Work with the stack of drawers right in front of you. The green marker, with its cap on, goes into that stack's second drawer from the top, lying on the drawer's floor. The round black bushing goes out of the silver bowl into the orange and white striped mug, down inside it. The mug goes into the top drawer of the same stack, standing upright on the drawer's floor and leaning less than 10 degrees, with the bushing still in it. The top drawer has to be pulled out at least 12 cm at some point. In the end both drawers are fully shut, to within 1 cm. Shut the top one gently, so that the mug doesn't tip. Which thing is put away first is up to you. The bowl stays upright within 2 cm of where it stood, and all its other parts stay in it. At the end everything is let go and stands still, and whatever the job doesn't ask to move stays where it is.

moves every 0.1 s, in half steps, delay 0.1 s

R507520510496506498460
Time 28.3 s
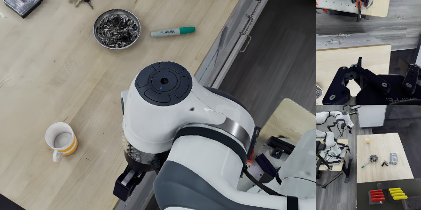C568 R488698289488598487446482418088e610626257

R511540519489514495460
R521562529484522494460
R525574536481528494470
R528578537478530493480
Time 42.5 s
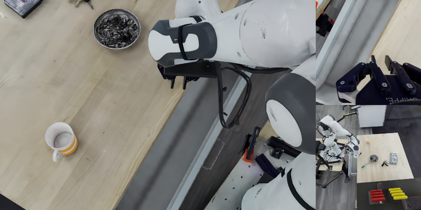C568 R512758366491596475400491503030e558617301

R455482568509472491500
R456482570509474491500
R455484568509474491500
R457484567509474491500
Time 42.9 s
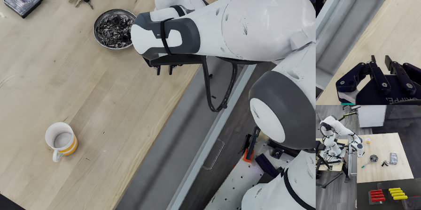C568 R502755376493598482401492492030e553619304

R456484570509474491500
R457484571509474491500
R456484573509474491500
R457484574509474491500
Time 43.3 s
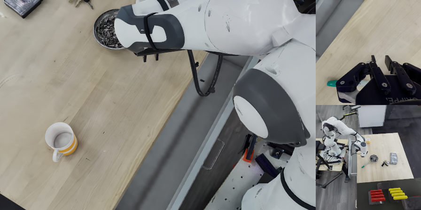C568 R492752386495599489402493481030e548621307

R457486571509474489500
R461486569509474489500
R478492552505480489500
R482494547503482490500
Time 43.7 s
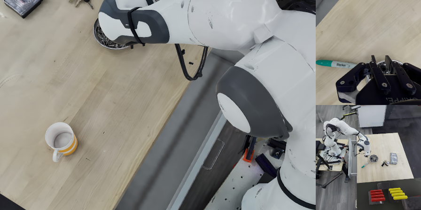C568 R483749395496600496404494471030e543625310

R489496544503484490500
R491496543503484490500
R493496539503486490500
R502498528500488490500
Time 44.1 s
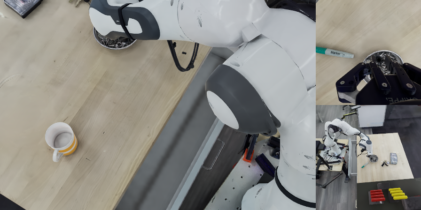C568 R477747402496600499406496465030e540627313

R508506521499490488500
R511512516498492490500
R510516515498492490500
R510518515499492491500
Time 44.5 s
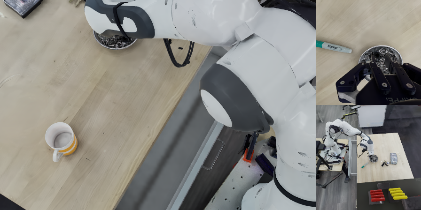C568 R475748404496600500407497463030e538629314

R510518515499494491500
R509518516499494491500
R510514515499494491500
R514510512500494493500
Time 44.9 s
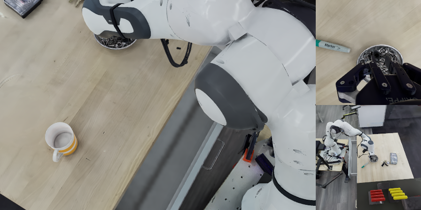C568 R474750404497600500407497462030e536630316

R515506511500494493500
R520502511500494493500
R520500511500496493500
R520500511500496493500
